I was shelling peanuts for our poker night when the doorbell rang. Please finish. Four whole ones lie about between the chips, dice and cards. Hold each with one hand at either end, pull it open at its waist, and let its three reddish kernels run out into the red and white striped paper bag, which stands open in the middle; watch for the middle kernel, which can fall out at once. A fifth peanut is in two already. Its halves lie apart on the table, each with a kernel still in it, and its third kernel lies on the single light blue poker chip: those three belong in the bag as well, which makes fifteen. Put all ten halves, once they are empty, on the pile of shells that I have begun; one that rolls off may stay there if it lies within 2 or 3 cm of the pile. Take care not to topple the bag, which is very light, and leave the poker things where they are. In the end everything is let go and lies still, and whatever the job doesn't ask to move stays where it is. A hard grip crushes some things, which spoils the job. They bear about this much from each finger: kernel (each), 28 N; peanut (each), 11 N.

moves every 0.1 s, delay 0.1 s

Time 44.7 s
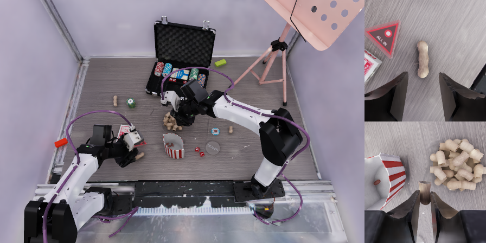C562 R493710367436576513524503597016 L451722332557574535553499415044

R485518531503512501500
R488517524503511501500
R491515521502510501500
R492514516502507501500
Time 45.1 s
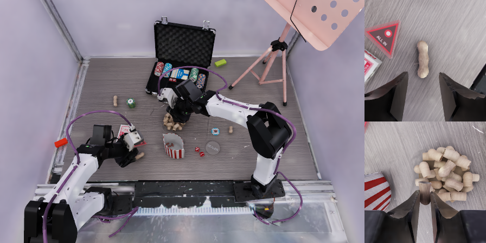C562 R490715373438575521533502594016 L451722332557574535553499415044

R494514511501507501500
R496514507501506500500
R498516504500506500500
R499518501499506499500
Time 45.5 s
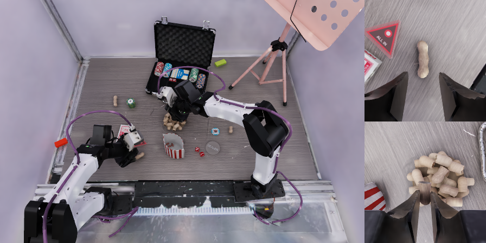C562 R489717376438574525538501592016 L451722332557574535553499415044

R500520501499507499500
R499518501499506499500
R499515502499505499500
R499512503500503499500
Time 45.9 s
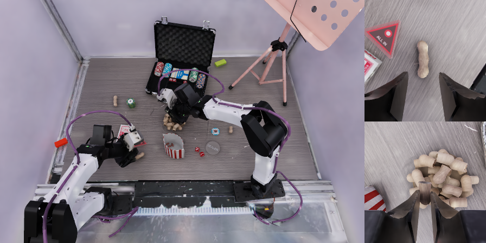C562 R489720375439574527542501591016 L451722332557574535553499415044

R500510503
R501509502
R501510501
R501510501
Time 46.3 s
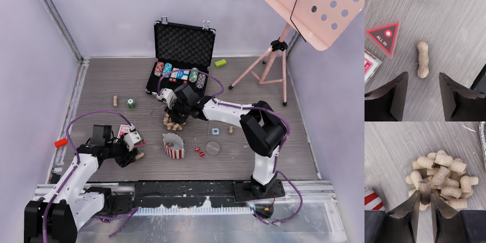C562 R488720376439574529543501590016 L451722332557574535553499415044

R501509500
R501507500
R500502500
hold
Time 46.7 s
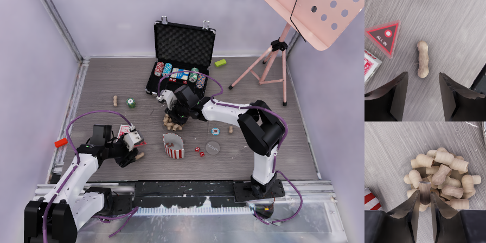C562 R489723376440575529544501590016 L451722332557574535553499415044

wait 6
L500503501500500500495
L500506501499500500495
L500509501499500500493
L500511501500500500493
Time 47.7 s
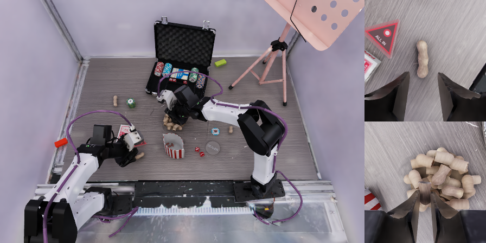C562 R489723376440575529544501590016 L451723331557575533553498415039

L500511502501500500493
L500513500501500500493
L499516498500500500493
L499517497500499500495
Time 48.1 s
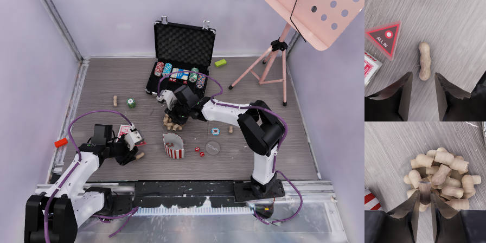C562 R489723376440575529544501590016 L451725332557575534553498415030

L499517498
L499517498
L499517499
L499516498
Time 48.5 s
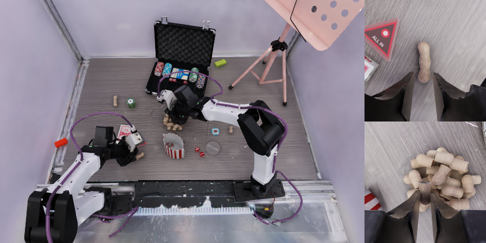C562 R489723376440575529544501590016 L451728332557575534553498415028

L499516499
L498513498
L498511498
L498508497
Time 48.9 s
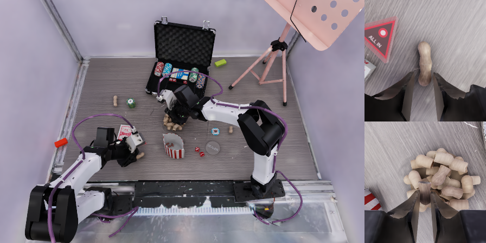C562 R489722376440575529544501590016 L451731333557575534553499415028

L499507497
L499507496
L499508495
L499507495
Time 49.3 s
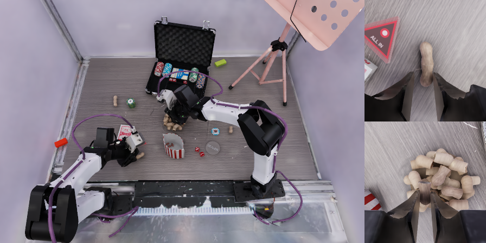C562 R489722376440575529544501590016 L450731332557574535553499415028

L500504497
hold
hold
hold
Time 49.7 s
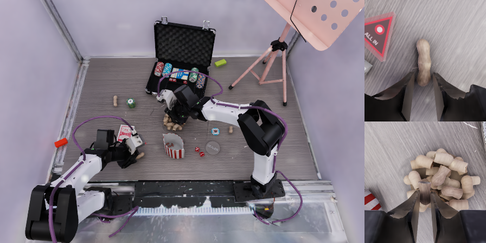C562 R489722376440575529544501590016 L450732332557575535553499415028

hold
hold
R500501499499500500514 L500500499499500500495
R500501499500500500514 L500500500499500500495
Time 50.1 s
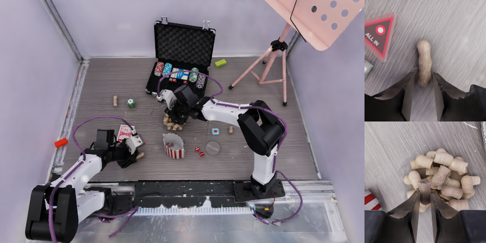C562 R489722376440575529544501590018 L450732332557574535553499415027

R501499499500500500511 L500500500499500500493
R501497499 L500500500500500500493
R501487499 L500499500500500500493
R501477499 L500499500500500500495
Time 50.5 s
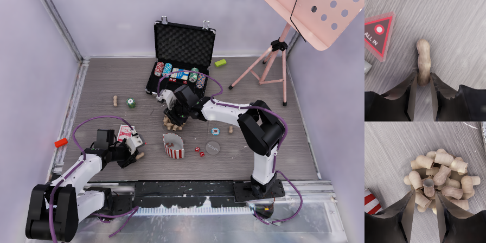C562 R489722376440575529544501590030 L450733332557575534553498415018

R500472499502498504509
R501471498504496508509
R503468494505493512507
R505466492506491514500 L500499500500500500507
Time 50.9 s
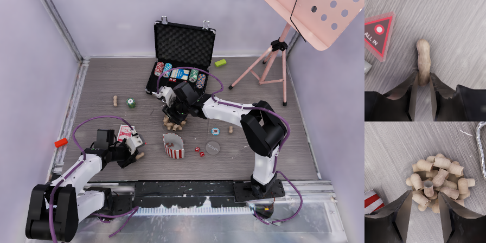C562 R487715376437572529542501591038 L450733332557575534553498415018

R507466489507490516500 L501487501
R509465488507490517500 L503476501
R509469485507491516500 L509462503502504496500
R507472484507491515500 L514453506505507492500
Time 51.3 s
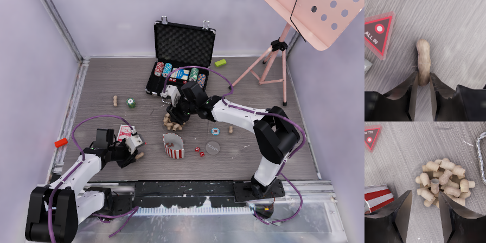C562 R489707372426562526535503593038 L450728333557574536554500416018

R506477485507492514500 L519455503505510489500
R507482484506492513500 L526458500504513487500
R509485485506493512500 L531458500504515486500
R510485484506493513500 L535455502504516485500
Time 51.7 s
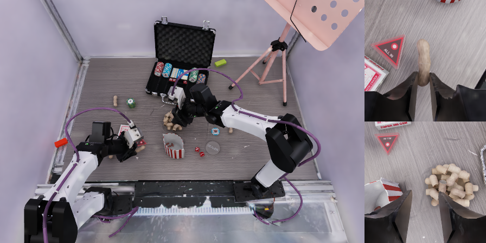C562 R491702366418552523529504596038 L455716335565568535548500412018

R507487489505494510500 L529465501504513488500
R507487488505494511500 L531467502503513487500
R507488487505494511500 L533469502502513487500
R510491482504494512500 L539463505503515485500
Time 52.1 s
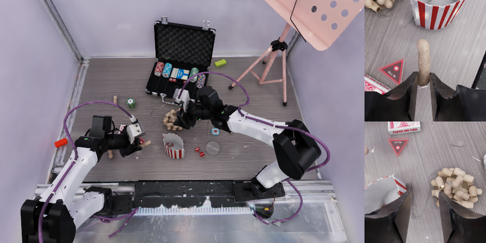C562 R492699362413545520524503597038 L462708336574560530538499407018

R509491486504495510500 L532467505503512487500
R508489486504495510500 L534467507503512486500
R508489486504495511500 L537467508503512485500
R511492481503495512500 L545463511504514483500
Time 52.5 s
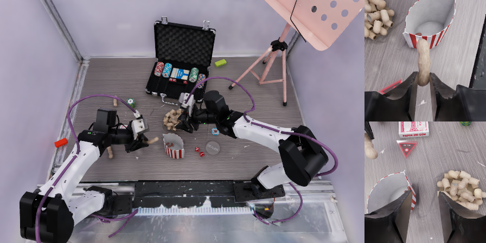C562 R494697358409537517519502598038 L470701338582552522528497404018

R509493485502496510500 L536468510504511486500
R508492485502495511500 L536476510504511485500
R508491485503495511500 L535483510504511485500
R510494483502495511500 L537488509504512484500
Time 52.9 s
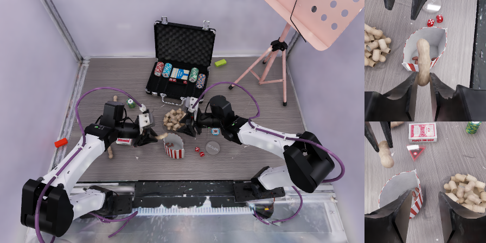C562 R496696353405529514515502599038 L479697340589543515518496402018

R510495484502496509500 L533489508504511486500
R508492486502496510500 L523493505504511485500
R508494487502496510500 L516499501503511485500
R509496487501496509500 L511504498502512486500
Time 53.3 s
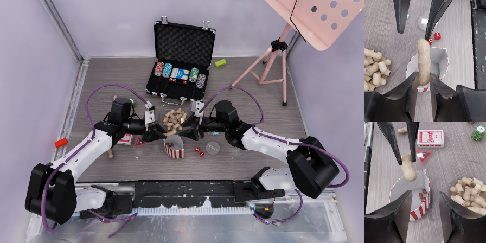C562 R498694349403522511511502599038 L487696343594532508510497401018

R508497488501496508500 L508506496501511487500
R507495490502496508500 L506503498502510488500
R507496490502496509500 L505499497503508491500
R508497489502495511500 L504497497502506493500
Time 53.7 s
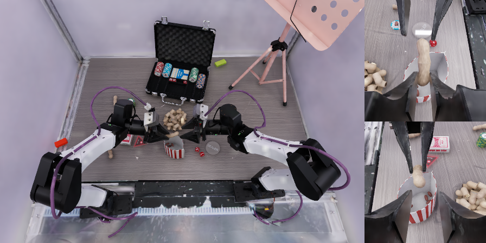C562 R499693346401515507508502600038 L488699343597524501502496400018

R509498489502495511500 L503496496501504495500
R507498492501496509500 L502498496501504496500
R505499495501497506500 L501500496500503497500
R504501497500499503500 L501500496499503498500
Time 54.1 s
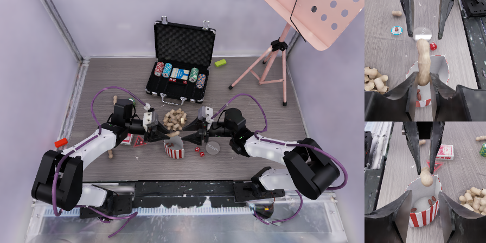C562 R500692344400506503503501600038 L489698343598522500500498400018

R505504497 L500501496
R505507498 L500501498
R506508498
R505507499
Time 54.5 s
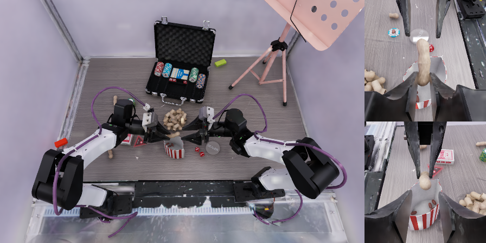C562 R500692343400505503503501600038 L489698342598520498498497400018

R503504500
hold
hold
hold
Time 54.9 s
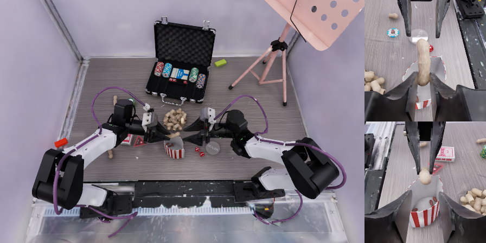C562 R501692343400505503503501600038 L489698342598520497498497400018

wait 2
R497501500500500500495
R494501500500500500495
R492501501500500500493
R490501501500500500493
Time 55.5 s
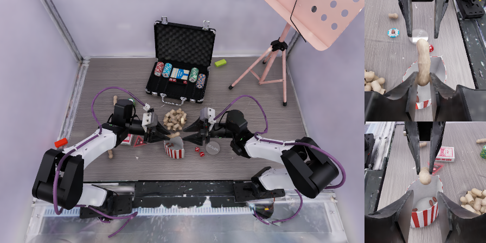C562 R500693343400506503503502600033 L489698342598520497498497400018

R487498501501500500494
R486496502
R485493505
R485491507503502502500
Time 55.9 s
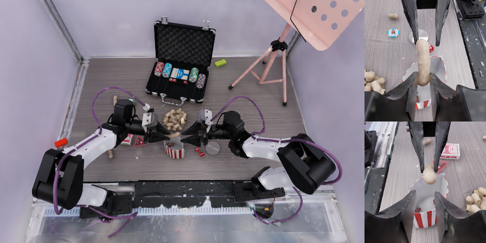C562 R498696342400507501501504600028 L489698342598520497498497400018

R484489508503502503500
R484489507503502503500
R484488507503502502500
R487487507503502502500
